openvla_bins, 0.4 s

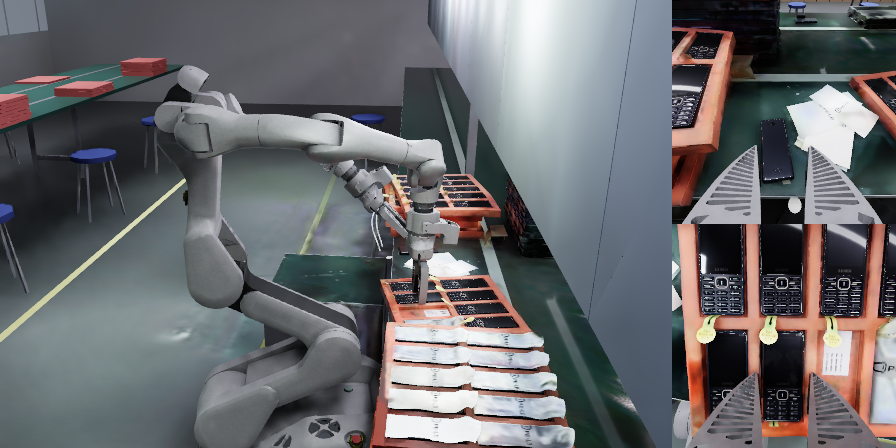R 224 188 1745, -1 94 34, 10 34 -94, 63. L 219 16 2083, 69 70 17, -11 34 -93, 62. Base. Camera 815, 0 -94 -34

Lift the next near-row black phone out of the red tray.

128 128 127 128 128 128 138 127 121 122 128 135 131 135 128 128 128
